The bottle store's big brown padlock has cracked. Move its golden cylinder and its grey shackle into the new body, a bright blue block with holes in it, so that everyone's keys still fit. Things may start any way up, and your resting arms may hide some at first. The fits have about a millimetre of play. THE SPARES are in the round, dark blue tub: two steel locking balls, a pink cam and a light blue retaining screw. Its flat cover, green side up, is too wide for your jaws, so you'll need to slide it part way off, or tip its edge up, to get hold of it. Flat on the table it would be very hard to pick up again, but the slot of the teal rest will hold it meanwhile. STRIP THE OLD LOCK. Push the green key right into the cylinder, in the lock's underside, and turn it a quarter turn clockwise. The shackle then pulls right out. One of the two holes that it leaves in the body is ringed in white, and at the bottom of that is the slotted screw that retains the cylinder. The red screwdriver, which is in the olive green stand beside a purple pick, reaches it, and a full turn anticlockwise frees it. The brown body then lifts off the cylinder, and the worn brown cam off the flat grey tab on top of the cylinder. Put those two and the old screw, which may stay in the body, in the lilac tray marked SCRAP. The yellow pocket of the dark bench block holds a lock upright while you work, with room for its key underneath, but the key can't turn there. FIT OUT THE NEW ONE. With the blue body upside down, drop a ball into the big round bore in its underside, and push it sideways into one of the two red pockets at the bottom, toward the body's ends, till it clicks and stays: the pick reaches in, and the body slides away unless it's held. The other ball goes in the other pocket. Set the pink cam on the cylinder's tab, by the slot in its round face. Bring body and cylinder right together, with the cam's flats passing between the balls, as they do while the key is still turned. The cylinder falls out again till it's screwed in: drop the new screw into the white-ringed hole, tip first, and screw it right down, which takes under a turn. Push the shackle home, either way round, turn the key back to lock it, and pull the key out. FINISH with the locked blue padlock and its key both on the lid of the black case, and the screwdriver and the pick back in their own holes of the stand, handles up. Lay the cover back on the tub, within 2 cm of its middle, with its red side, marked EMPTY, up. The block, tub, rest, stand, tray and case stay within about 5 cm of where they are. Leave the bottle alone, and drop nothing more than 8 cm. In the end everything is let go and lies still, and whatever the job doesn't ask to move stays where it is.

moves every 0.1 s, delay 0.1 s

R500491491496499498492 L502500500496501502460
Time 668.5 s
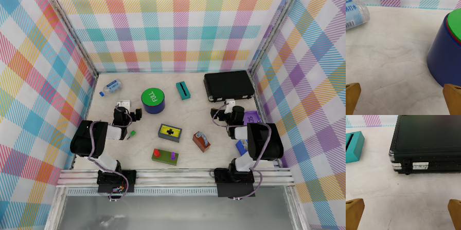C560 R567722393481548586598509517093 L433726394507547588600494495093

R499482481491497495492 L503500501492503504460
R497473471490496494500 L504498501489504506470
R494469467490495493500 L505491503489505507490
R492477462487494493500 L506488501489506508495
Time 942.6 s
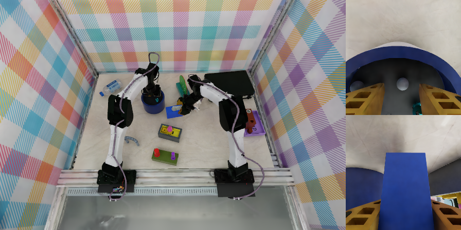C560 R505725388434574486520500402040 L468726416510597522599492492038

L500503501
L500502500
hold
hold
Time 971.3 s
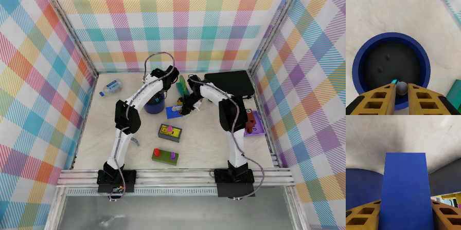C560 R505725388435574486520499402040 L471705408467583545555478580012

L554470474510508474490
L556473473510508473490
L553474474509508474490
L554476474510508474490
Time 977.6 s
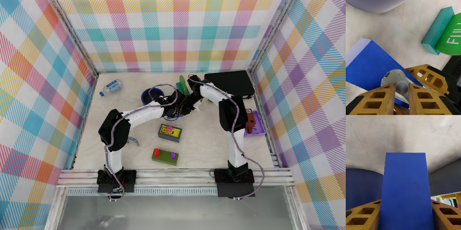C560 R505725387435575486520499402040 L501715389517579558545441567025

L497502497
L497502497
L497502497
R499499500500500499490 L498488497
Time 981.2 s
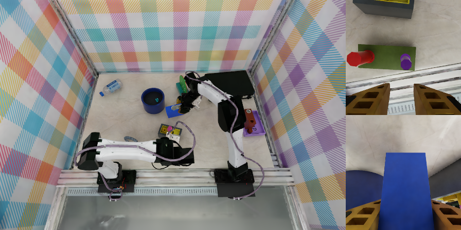C560 R505722389444582489520500402040 L497707312508594534598499480025

L505504508506501496500
L505504509506501496500
L506503509506501496500
L507502510506500496500
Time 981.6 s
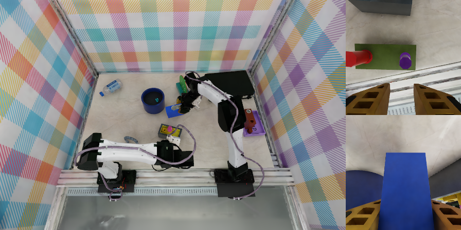C560 R505722389444582489520500402040 L497710312508594534598500478025

L506502510506500496500
L506503510506500496500
L505502510505500497500
L505499510505500496500
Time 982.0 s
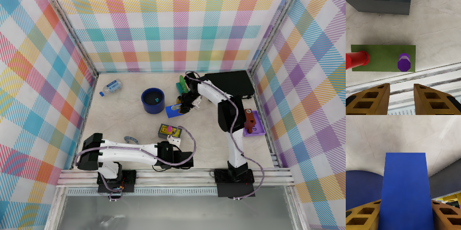C560 R505722389444582489520500402040 L497713312509593535597500477025

L506496510505499496500
L505496509505499497500
L504495508505499497500
L504495509505499497500
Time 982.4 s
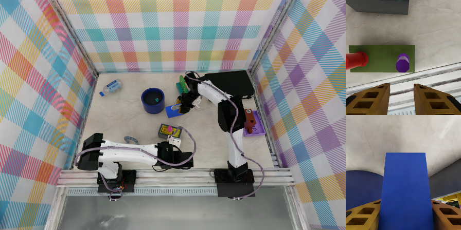C560 R505722389444582489520500402040 L498713312509593535597499476025

L504496508504499497500
L502496506503499498500
L501497504
L500498503
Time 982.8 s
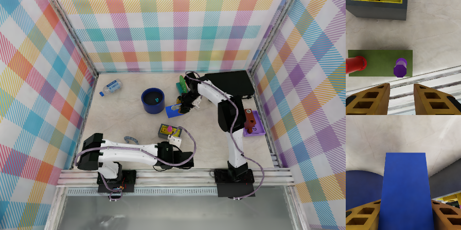C560 R505722389444582489520500402040 L499712314511592538597498477025

L500498501
hold
hold
hold
L500506503500500499534
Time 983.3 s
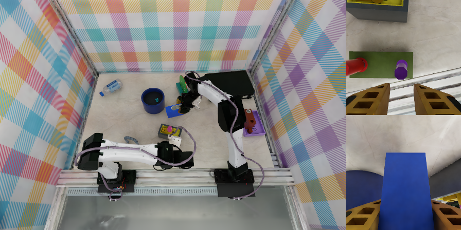C560 R505722389444582489520500402040 L499712314511592539597498477025

L500512506501500500534
L500515508501500500518
L501511506
L503510504
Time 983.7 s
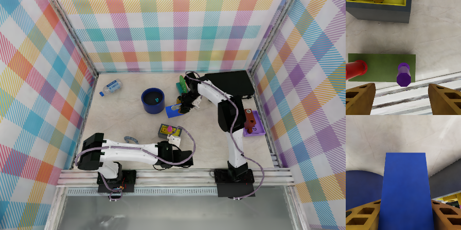C560 R505722389444582489520500402040 L498715316510591539598498478059

L503510504
L502512504
L502513504
L502513504
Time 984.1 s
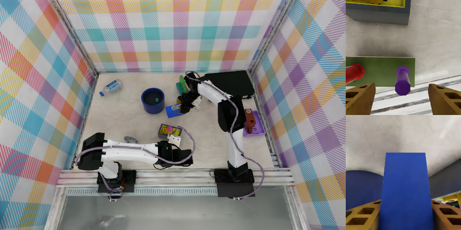C560 R505722389444582489520500402040 L499717318512591540597497478059

L501514503
L501513502
L501511501
L501509500
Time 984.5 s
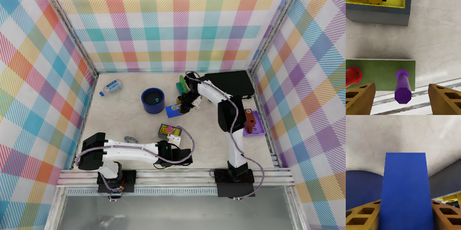C560 R505722389444582489520500402040 L499718318512591540597497478059

L500509500
L499509500
L499509500499501503500
L499508500
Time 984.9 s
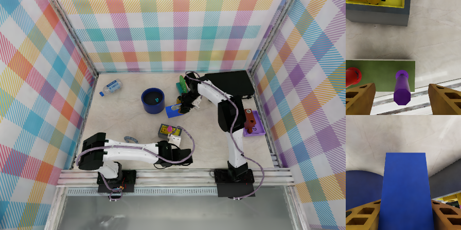C560 R505722389444582489520500402040 L499719319512591540597497477059

L499505500
L500502499
hold
hold
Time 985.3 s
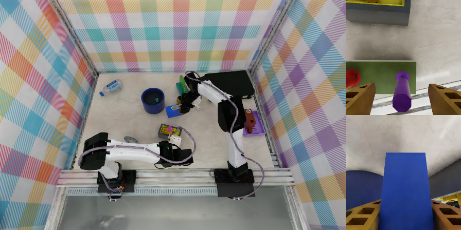C560 R505722389444582489520500402040 L499720319511591540597498477059

L500501499500500500460
L500501499499500500460
L500501499499500500460
L500500499500500500480
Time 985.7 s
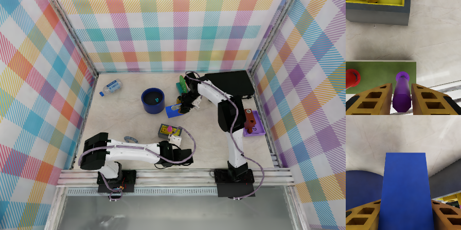C560 R505722389444582489520500402040 L499720319511591540597498477015

L500500499500500500486
L500500499500500500486
L500500499500500500486
L500486499
L500471499
L503455506498503500490
L508443514497506500490
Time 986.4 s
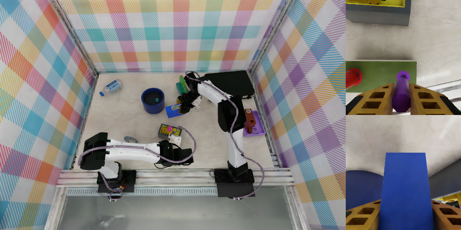C560 R505722389444582489520500402040 L500716319511591539597499476015

L511445531496514499490
L515449545497521498490
L512460547498524499490
L509469539499526501490
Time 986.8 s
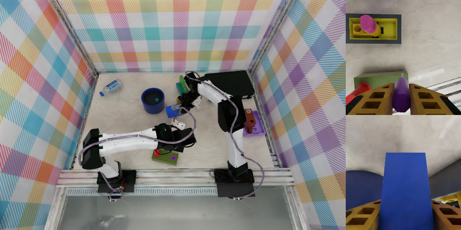C560 R505722389444582489520500402040 L504701334518592536594494467015

L510475532499526501490
L509481520499521500490
L508479522500520499490
L506477526501520497490
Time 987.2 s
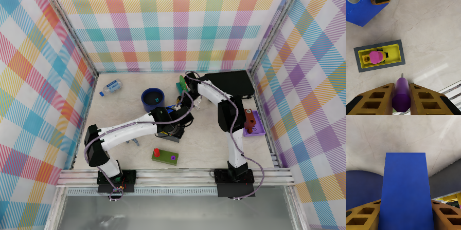C560 R505722389444582489520500402040 L505697343521593531587497450015

L507473534501520496490
L506476528502517496490
L506477526502518496490
L504478527502520495490
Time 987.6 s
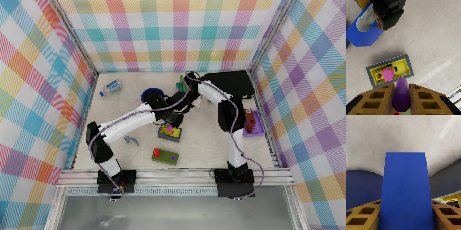C560 R505722389444582489520500402040 L504692354526592530579497439015

L504475533503521494490
L503478528503517494490
L503479526504518494490
L502481528504520494490
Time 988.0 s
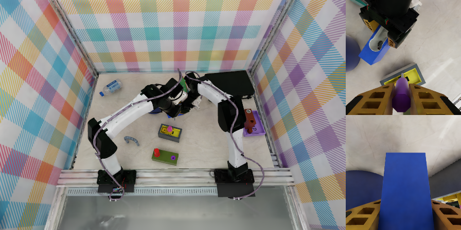C560 R505722389444582489520500402040 L502689365532591528571497429015

L502479534504522493490
L502481527504517494490
L502487524503518493490
L502491520502519493490
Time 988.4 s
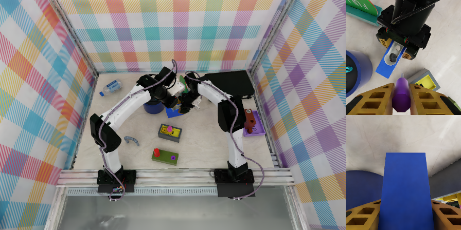C560 R505722389444582489520500402040 L499687376537589525560497420015

L503492522502519492490
L501491523503516492490
L505489514503513492490
L509491505502511492490
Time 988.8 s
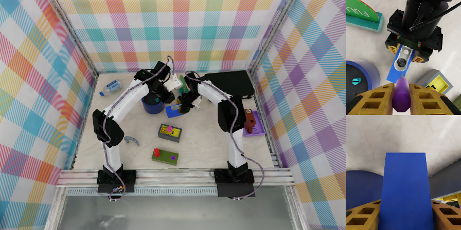C560 R505722389444582489520500402040 L497689384542588520550496414015

L510493501502509493490
L510496502502507493490
L509499503502505494490
L508502504501504494490
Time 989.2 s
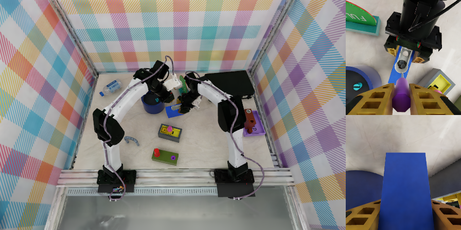C560 R505722389444582489520500402040 L497690383544588518545495411015

L508501505502504494490
L508501505502504493490
L508500505502503493490
L509496504502503493490
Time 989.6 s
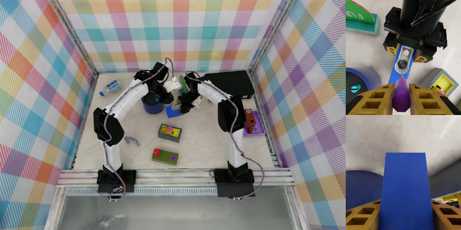C560 R505722389444582489520500402040 L497694384544588517544495411015

L509491504503503493490
L509489503503503493490
L509490502502502494490
L508490502502502494490
